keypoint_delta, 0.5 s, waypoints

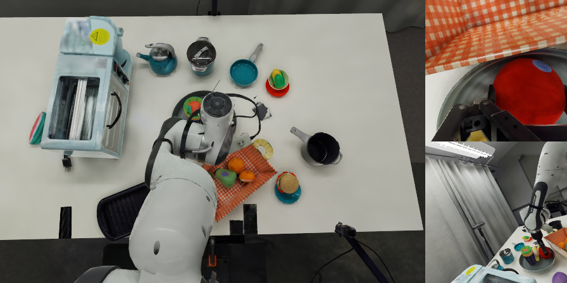R 15 877 202, 0 100 0, -91 0 -42, 72. Camera 920, 1 98 20, 100 -1 0

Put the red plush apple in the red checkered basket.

R500452487464499484536499518
